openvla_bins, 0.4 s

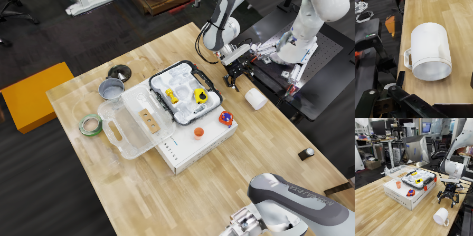R 332 -151 1165, 58 81 14, -81 58 -4, 89. Camera 1027, 0 -46 -89

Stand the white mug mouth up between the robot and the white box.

128 128 128 128 128 128 254
